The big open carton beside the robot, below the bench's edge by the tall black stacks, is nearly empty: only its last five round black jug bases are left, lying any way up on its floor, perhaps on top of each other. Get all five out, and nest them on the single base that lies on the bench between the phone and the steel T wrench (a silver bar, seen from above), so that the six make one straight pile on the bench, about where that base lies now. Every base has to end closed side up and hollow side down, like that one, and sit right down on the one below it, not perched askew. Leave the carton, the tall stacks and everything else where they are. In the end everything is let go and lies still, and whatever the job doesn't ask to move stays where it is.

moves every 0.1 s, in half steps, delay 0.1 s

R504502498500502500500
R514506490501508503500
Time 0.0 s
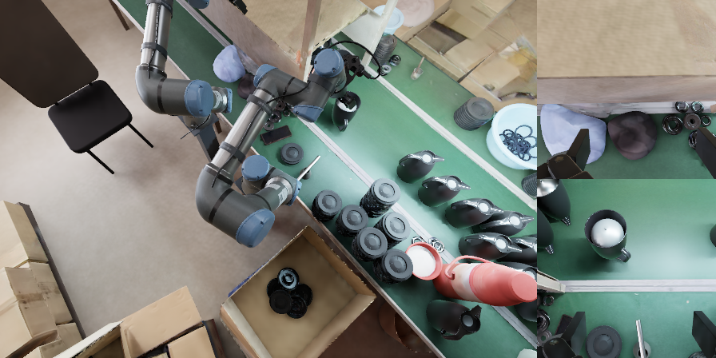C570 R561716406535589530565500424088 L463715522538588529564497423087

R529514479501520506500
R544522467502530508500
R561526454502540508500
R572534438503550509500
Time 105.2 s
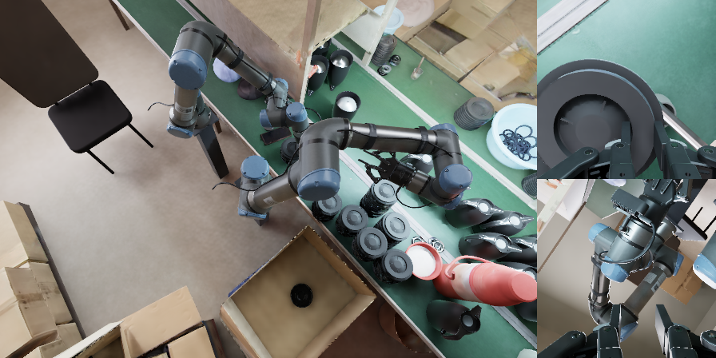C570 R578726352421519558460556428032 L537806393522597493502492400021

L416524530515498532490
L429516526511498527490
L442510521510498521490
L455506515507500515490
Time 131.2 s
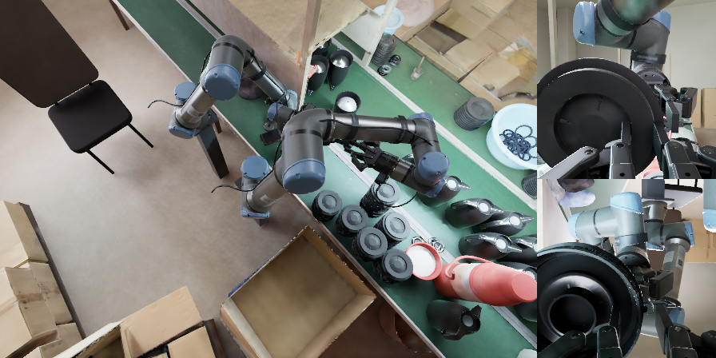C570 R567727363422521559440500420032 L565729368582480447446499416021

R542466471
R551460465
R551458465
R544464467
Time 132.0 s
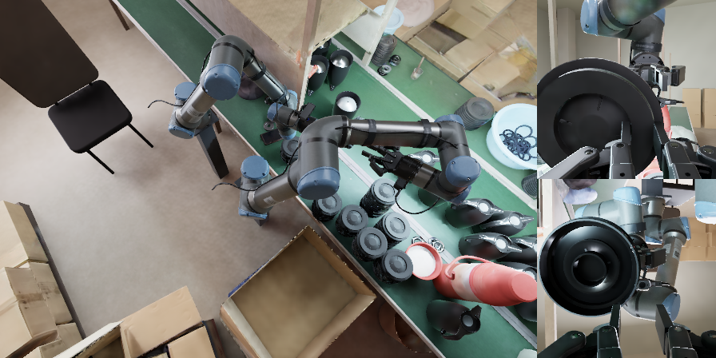C570 R579718355422521559440500420032 L565729368582480447446499416021

hold
L502502501
L506506502499498504490
L512514503503498509490
L520524506504496515490
L526530508506494519490
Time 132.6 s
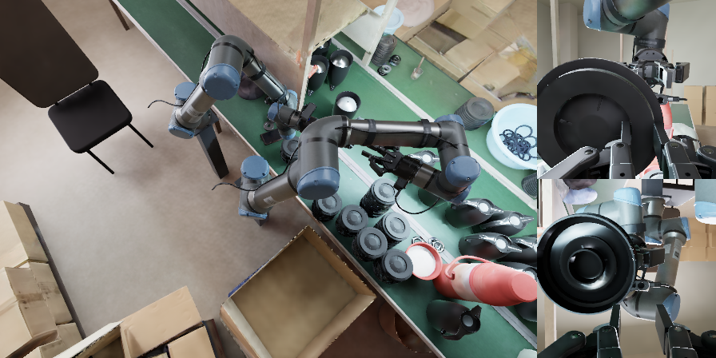C570 R579718354422521559440501420032 L567731368584484447446498416021

L531540512506492526490
L531548512508490530490
L529558515511490534490
L525568517512490535490
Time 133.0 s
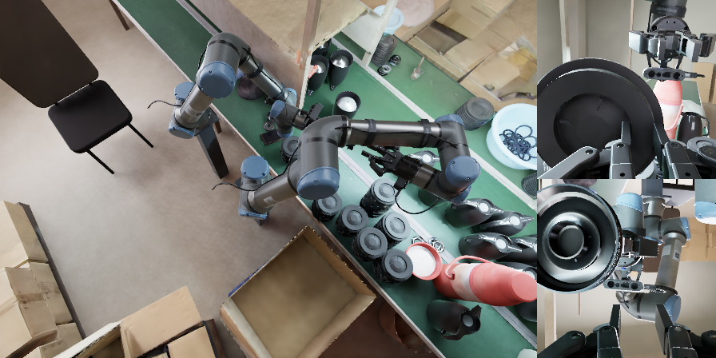C570 R579718354422521559440501420032 L573739370588502452452493412021

L521576519514490539490
L514586522516490540490
L505592525518490544490
L494598527520492545490
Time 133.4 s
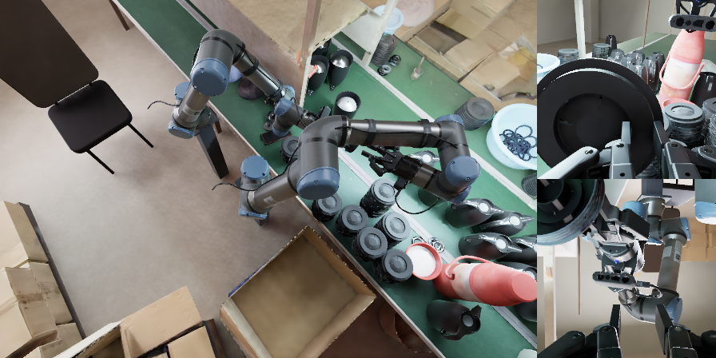C570 R579718354422521559440501420032 L576754374587529459460491409021

L480602530522492549490
L467604531522494549490
L453606533524494550490
L441602537525498549490
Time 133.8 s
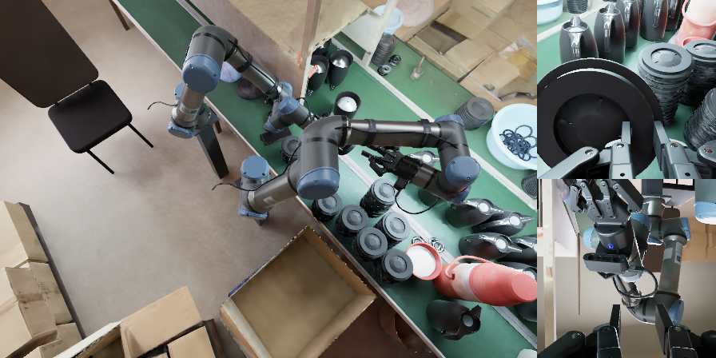C570 R579718354422521559440501420032 L571772380574559469467492406021

L430598539525498549490
L418592541525500549490
L408586541525500549490
L401578541523504547490
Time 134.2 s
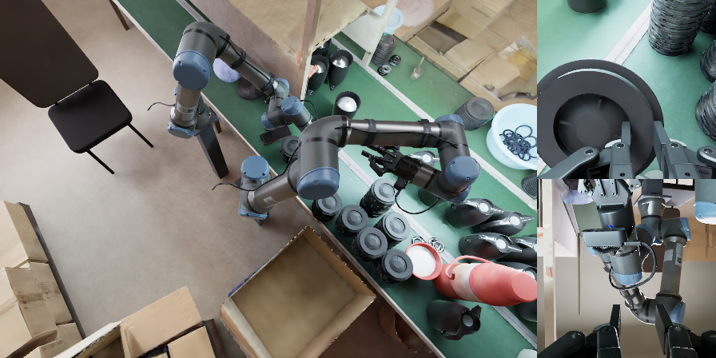C570 R579718354422521559440501420032 L557789387552583481469498405021

L397568541523504545490
L397558541521504544490
L398548539521504541490
L400540536518506537490
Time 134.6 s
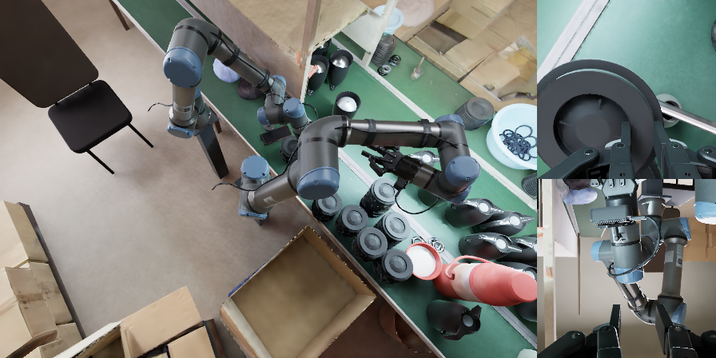C570 R579718354422521559440501420032 L539800394527596492467502406021

L407532533516506533490
L414524530514506529490
L426518527511506527490
L439514521510506521490
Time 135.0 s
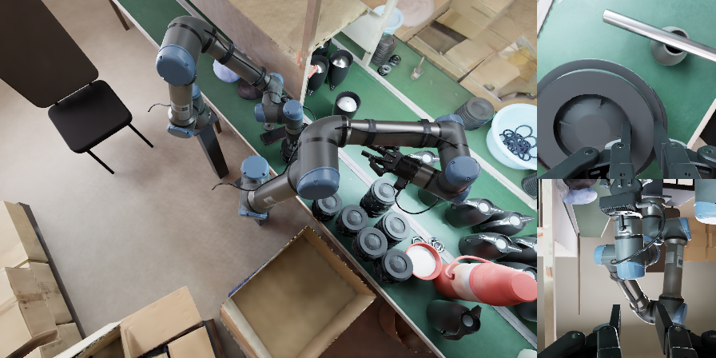C570 R579718354422521559440501420032 L523804400508600501463504407021

L455510515506504516490
L473506511504502508490
L487504505
L496502502
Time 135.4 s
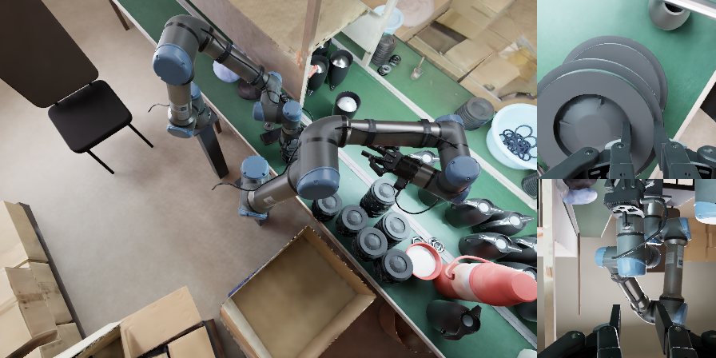C570 R579718354422521559440501420032 L517805402501600504461504408021

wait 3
L507506490
L525518471
L534524461
L525516474
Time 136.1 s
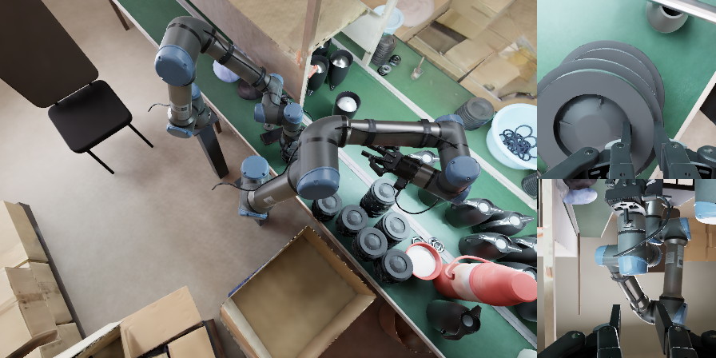C570 R578718354422521559440501420032 L521808398501600504460504408021

L508506491
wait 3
L502502501
L502504501
L502506501
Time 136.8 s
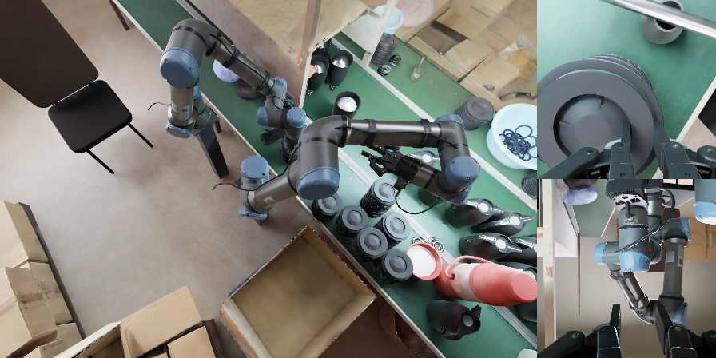C570 R578718354422521559440501420032 L522809397501600504461504408021

L500506500
L500506500
L497506501
L497506501
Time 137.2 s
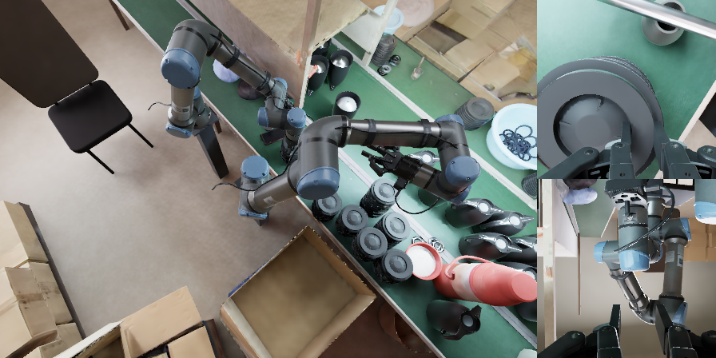C570 R578718354422521559440501420032 L522809397501600504461504408021

L497506501
L500508500
L497508501
L497506501
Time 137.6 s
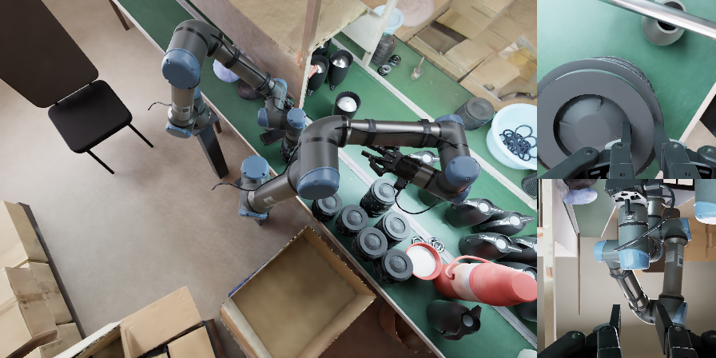C570 R578718354422521559440501420032 L522810397501600504461504408021

L497506501
L500506500
L500506500
L497504501
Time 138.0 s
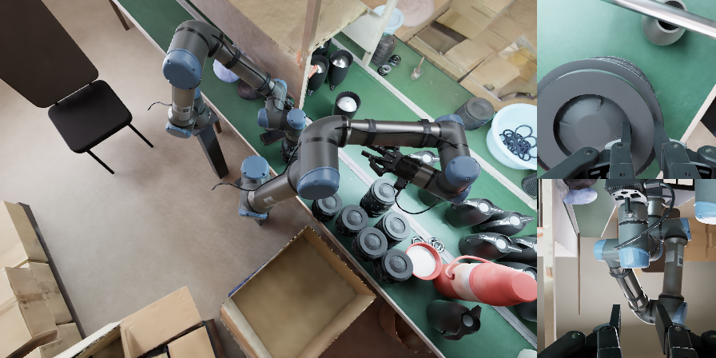C570 R578718354422521559440501420032 L522811397501600504461504408021

L497504501
L497506501
hold
hold
hold
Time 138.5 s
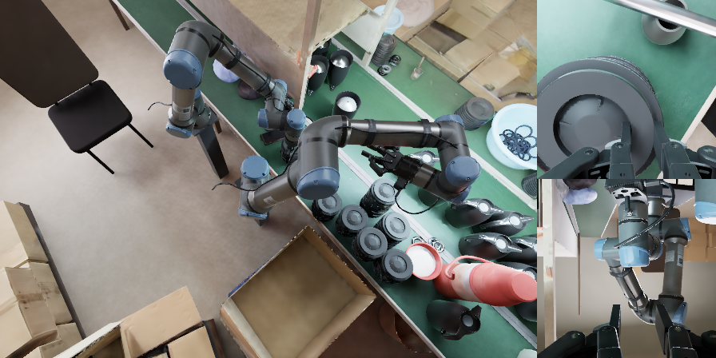C570 R578718354422521559440501420032 L522812397501600504461504408021

hold
L500500500500500500514
L500500500500500500510
L500498500500500500510
hold
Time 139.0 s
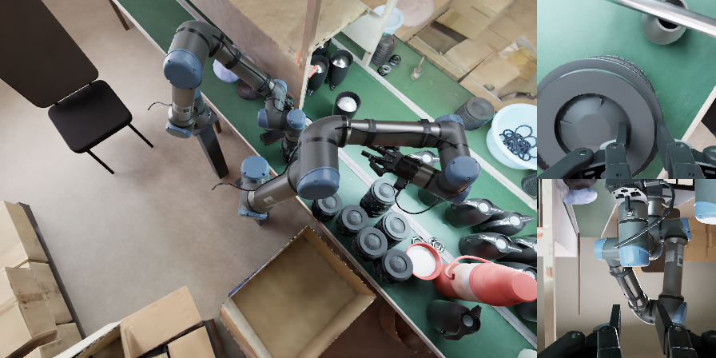C570 R578718354422521559440501420032 L522812397501600504461504408032

hold
L500496500
L500490500
L500484500
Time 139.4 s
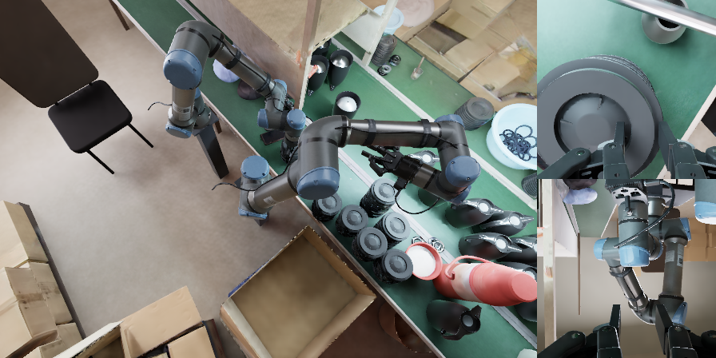C570 R578718354422521559440501420032 L521812397501600504461504408031

L503464499
L503448499
L503422499
L501410498
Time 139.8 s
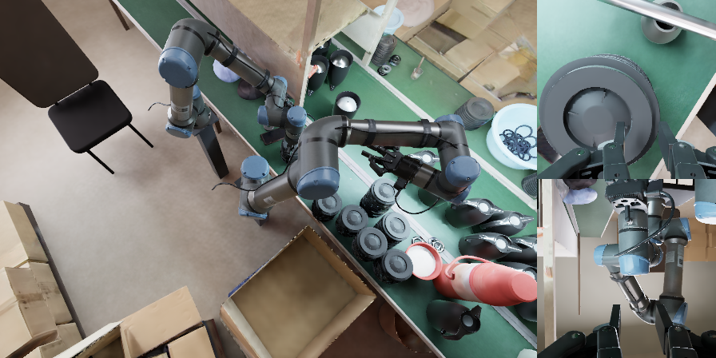C570 R578718354422521559440501420032 L521804397501600504461504408031

L503400499
L503400499
L502416501
L502434501
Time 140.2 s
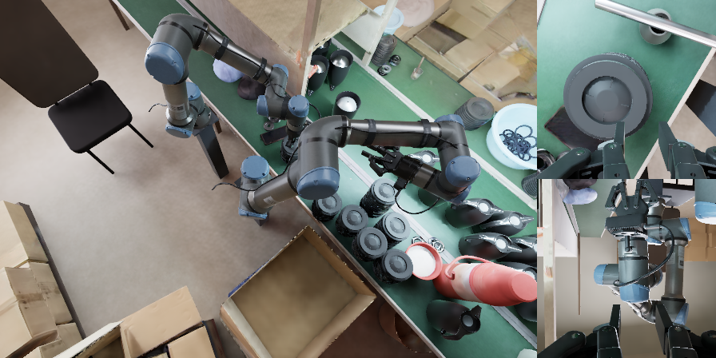C570 R578718354422521559440501420032 L522786397501600504461504408031

L500466500
L502484501
hold
hold
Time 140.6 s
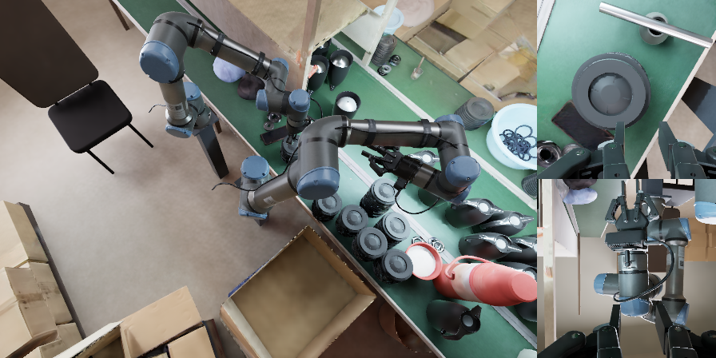C570 R578718354422521559440501420032 L522782397501600504461504408031

hold
hold
hold
hold
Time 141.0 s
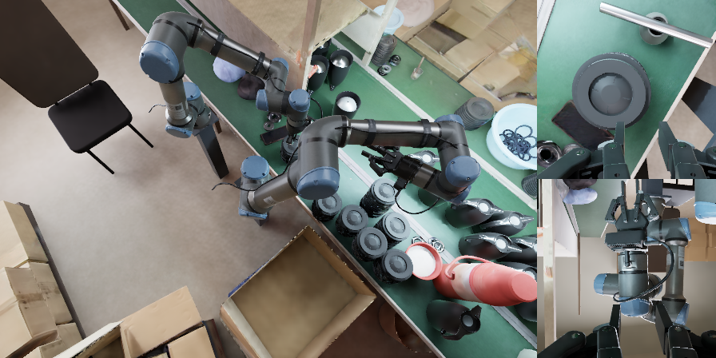C570 R578718354422521559440501420032 L522782397501600504461504408031

hold
hold
hold
hold
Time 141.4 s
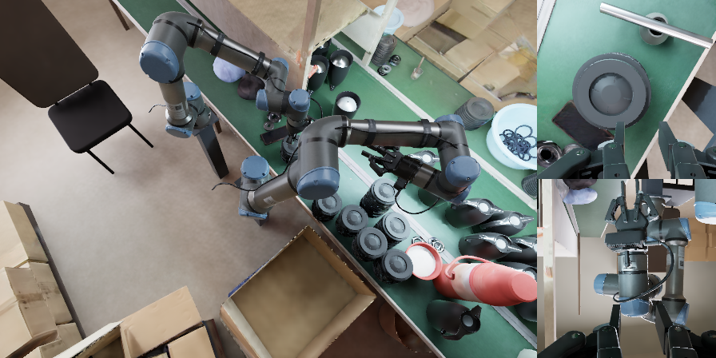C570 R578718354422521559440501420032 L522782397501600504461504408031

hold
hold
hold
hold
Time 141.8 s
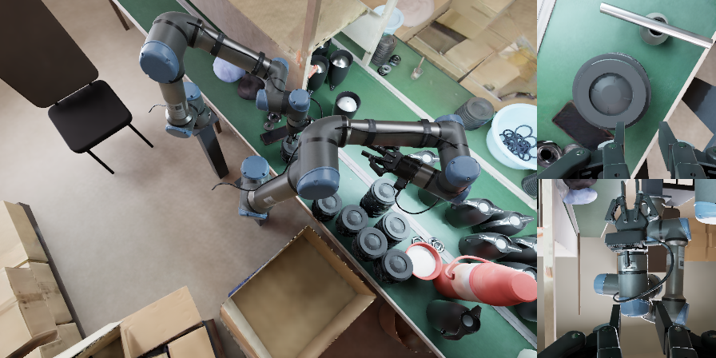C570 R578718354422521559440501420032 L522782397501600504461504408031

done
